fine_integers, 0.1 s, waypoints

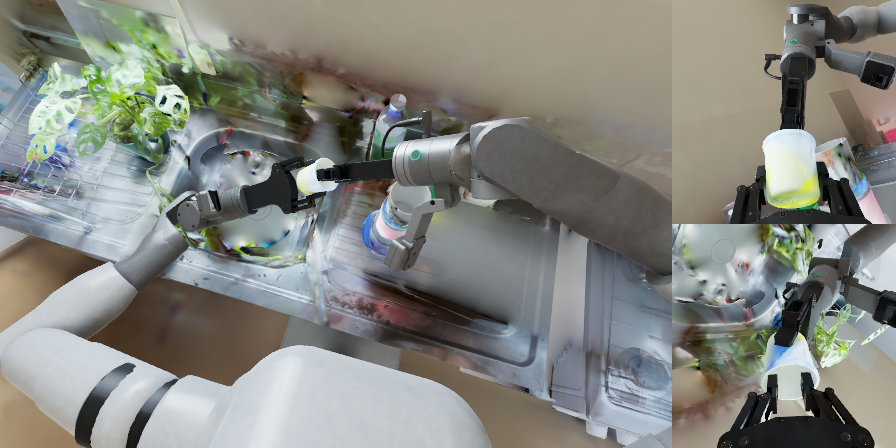R 365 113 459, 6 76 -65, -59 55 59, 22. L 361 139 430, 31 -84 45, -80 -49 -35, 46. Camera 141 38 923, 30 8 -95, 27 -96 0
36468,11262,45879,-7706,24840,11182,2212,36123,13906,43043,9471,-9839,20381,4598

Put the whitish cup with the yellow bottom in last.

36407,11360,45849,-7686,24845,11245,3828,36170,13923,43094,9462,-9786,20367,7044
